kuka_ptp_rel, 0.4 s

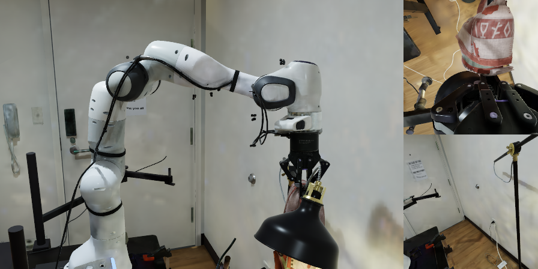R joints -15 6 -15 -99 -8 109 84, 514 -334 418, -1 -17 -99, 92 -39 5, 15. Camera -24 -1216 850, 26 93 -26, 96 -27 0

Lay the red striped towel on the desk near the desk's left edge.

PTP_REL {A1 -0.50, A2 -0.61, A3 -0.17, A4 -0.96, A5 2.15, A6 1.27, A7 -0.99}
GRIP(0.2)
